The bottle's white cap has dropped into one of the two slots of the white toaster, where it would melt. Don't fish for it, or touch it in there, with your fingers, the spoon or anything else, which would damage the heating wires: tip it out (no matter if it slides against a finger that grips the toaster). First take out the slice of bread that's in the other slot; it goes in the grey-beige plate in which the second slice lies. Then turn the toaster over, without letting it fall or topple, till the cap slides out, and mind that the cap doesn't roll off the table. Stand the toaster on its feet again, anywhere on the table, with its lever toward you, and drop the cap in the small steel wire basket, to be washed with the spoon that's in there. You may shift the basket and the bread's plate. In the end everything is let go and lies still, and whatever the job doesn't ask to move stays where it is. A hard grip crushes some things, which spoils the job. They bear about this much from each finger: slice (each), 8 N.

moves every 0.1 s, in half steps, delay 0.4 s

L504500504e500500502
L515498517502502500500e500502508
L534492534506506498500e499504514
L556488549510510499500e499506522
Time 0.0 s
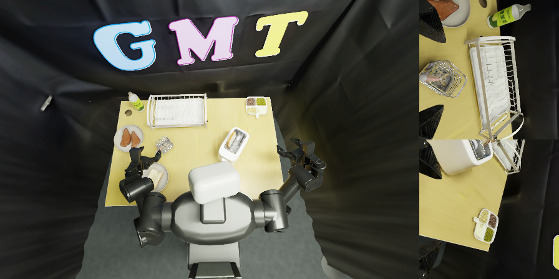C571 R607764342466556575591500542092e576759240 L412768334514560579598501481092e429756216

L571482562514512499500e499508528
L590478571514516497500e498508536
L604472573516516497500e498510544
L622462576520518495500e498508548
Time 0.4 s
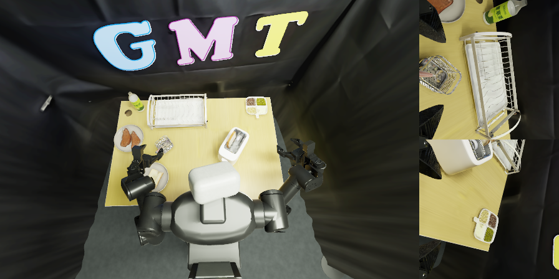C571 R607764342466556575591500542092e576759240 L419766341518556581597502478092e429757220

L638456573520520493500e497508552
L647452566518518493500e495506558
L657448556518518493500e497504560
L664446543518518493500e497502560
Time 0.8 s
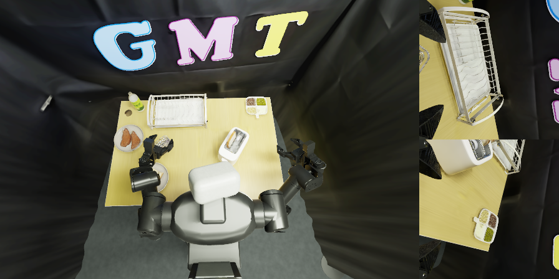C571 R607764342466556575591500542092e576759240 L438761354527546585595502469092e429759227

L667450527514518491500e497500560
L664454510513518491500e497498560
L656462498510516493500e495494558
L649474484506514494500e495492558
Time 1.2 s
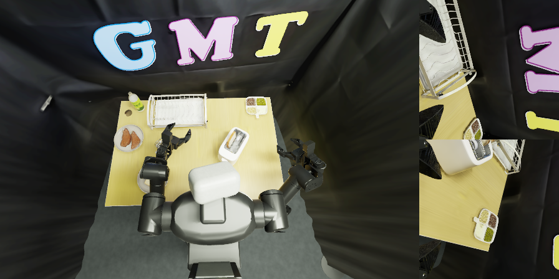C571 R607764342466556575591500542092e576759240 L468750366538532587591502459092e428759238

L640486471502512496500e495490556
L626498462498512498500e495490552
L610512458496510500500e496488548
L590522455494506502500e494488544
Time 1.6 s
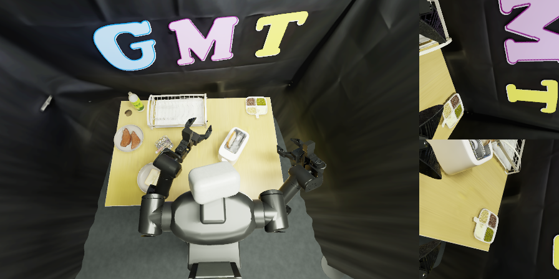C571 R607764342466556575591500542092e576759240 L499742367548523585587500451092e427759249

L577534450492506506500e492486540
L561540453492504508500e492486538
L546544456491502510500e492488532
L532544460493502510500e495488528
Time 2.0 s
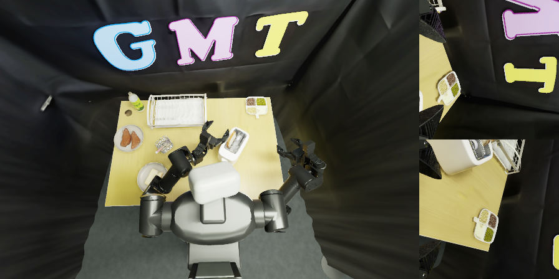C571 R607764342466556575591500542092e576759240 L521744359552525582585497447092e427757259

L522540465493500510500e493490522
L513538473493500510500e495490520
L511526481496500506500e497492514
L503516490e498496508
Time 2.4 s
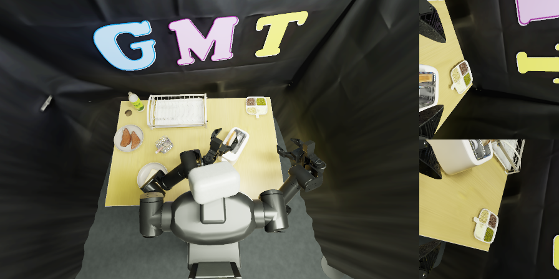C571 R607764342466556575591500542092e576759240 L530752350551532579584498446092e426754266

L500508496e498498504
hold
hold
hold
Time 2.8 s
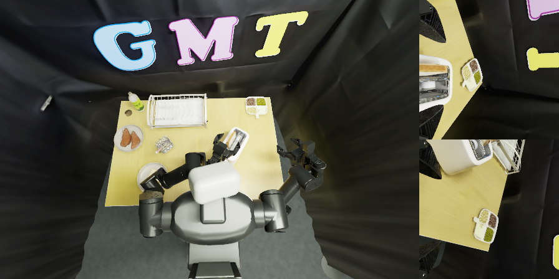C571 R607764342466556575591500542092e576759240 L532757346550537579585499447092e425753268

hold
L503520512500500502478
L505538522500498502478
L505544524500496502460
L507538518498498500469
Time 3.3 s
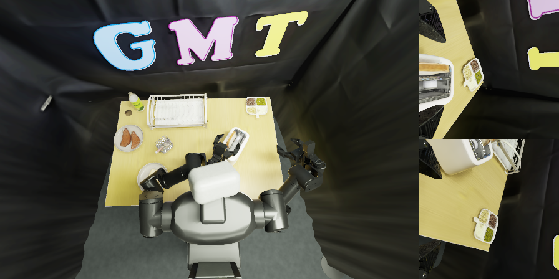C571 R607764342466556575591500542092e576759240 L532758347549537579585500447091e425753269

L507530512498500500481
L506526506500500500481
L506524498500500498486
L504524494498500500490
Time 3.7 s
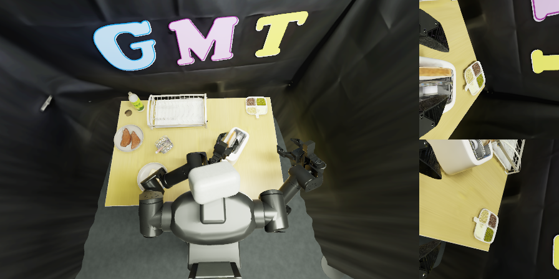C571 R607764342466556575591500542092e576759240 L533765351547538580586500449052e425753268

L502520496
L502514498500500500483
L504512494500502500484
L506514492500502500488
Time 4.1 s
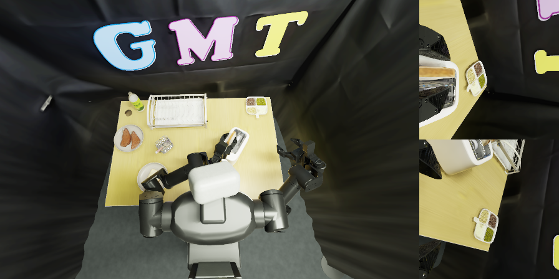C571 R607764342466556575591500542092e576759240 L533769352547538580586500449038e426753268

L504514496500500500495
L504516494
L504508496
L504502496
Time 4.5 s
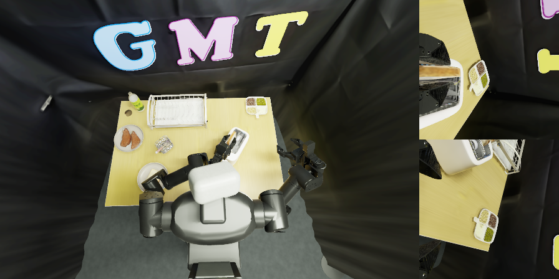C571 R607764342466556575591500542092e576759240 L534771352547537580586500449023e426754267

L504500498
L504500498
L504500498
L504500498
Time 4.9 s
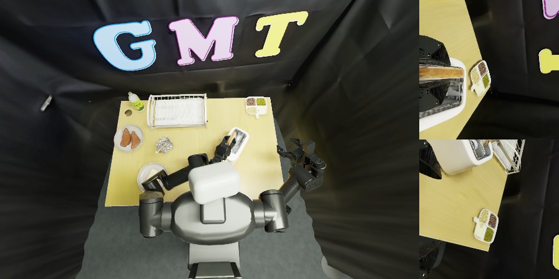C571 R607764342466556575591500542092e576759240 L534773351547538580586501449021e426754267

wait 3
L500500498500500500495
L500500500500500500495
L500500500500500500495
L500498500500500500495
L500498500500500500495
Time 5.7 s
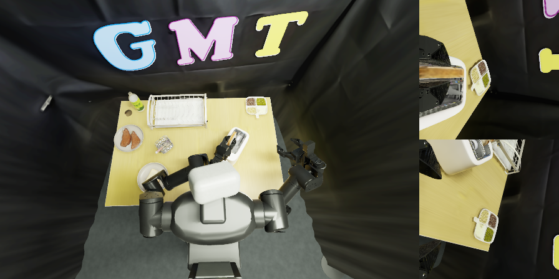C571 R607764342466556575591500542092e576759240 L534773351547538580586500449019e426754267

L500498500500500500495
L500498500500500500495
L500500500500500500495
L500500500500500500495
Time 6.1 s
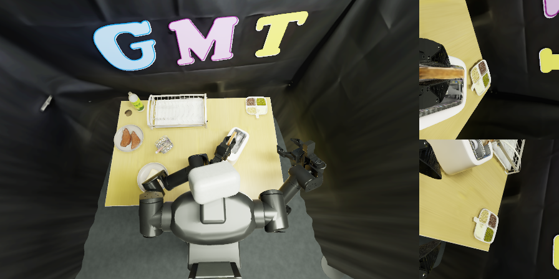C571 R607764342466556575591500542092e576759240 L534773351547538580586500449015e426754266

hold
hold
hold
hold
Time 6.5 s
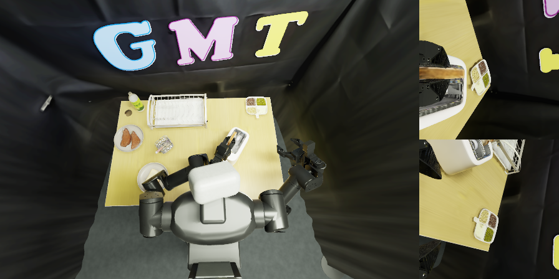C571 R607764342466556575591500542092e576759240 L534773351547538580586500449010e426754267

L500480500
L500462500
L500428504
L500408506
L490398503
L480404499
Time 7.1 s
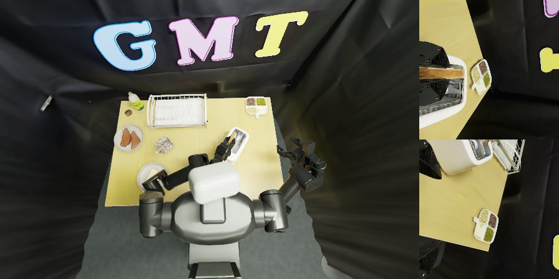C571 R607764342466556575591500542092e576759240 L534769350547539579586500448010e427753268

L454420490
L435428483
L437450485e454486500
L450462489e464488500
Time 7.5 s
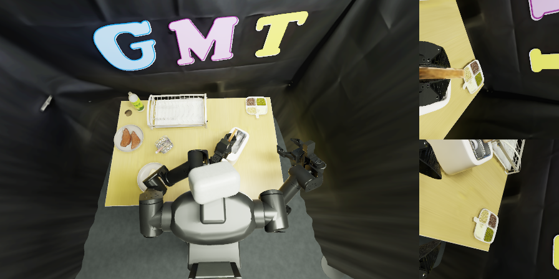C571 R607764342466556575591500542092e576759240 L533754349547539579586500448010e427752271

L474480497
L488492503
L496502502
hold
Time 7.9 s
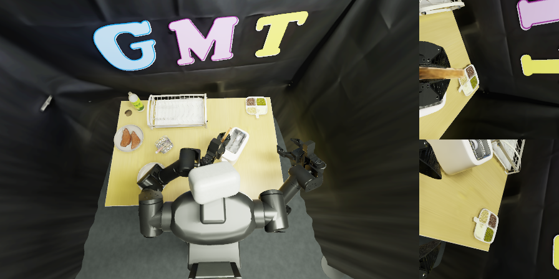C571 R607764342466556575591500542092e576759240 L522742345548538579586500448010e422750272

hold
hold
hold
hold
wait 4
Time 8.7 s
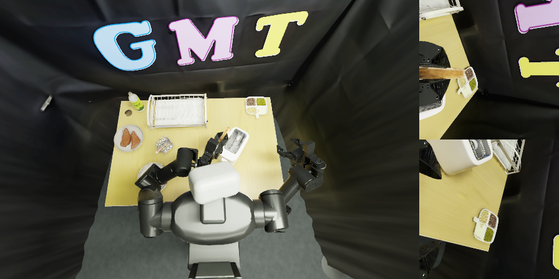C571 R607764342466556575591500542092e576759240 L520742346548538579586500449010e419749271

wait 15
L492502498498500498500
L484504495496502498500
L466508492492502496500
L450510491490502491500
L438512493488502491500
L434514491486502493500
L434512493488502493500
L434514493488502491500
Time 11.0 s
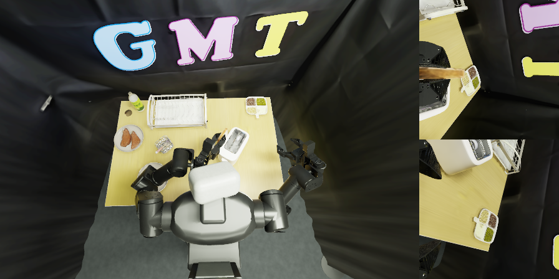C571 R607764342466556575591500542092e576759240 L515743344551540576584494447010e413748268

L434516491488502491500
L435516489488502493500
L435518487486502493500
L435520489486502493500
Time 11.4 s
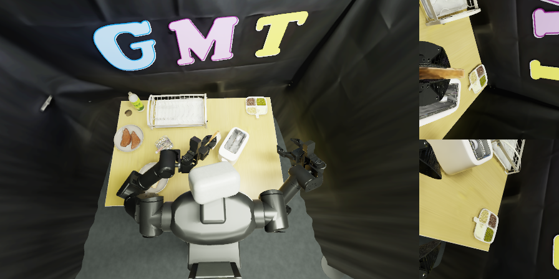C571 R607764342466556575591500542092e576759240 L501746341557544570582482445010e397741258

L435522489488500493500
L435524489488500493500
L437526485486502495500
L435524487486502495500
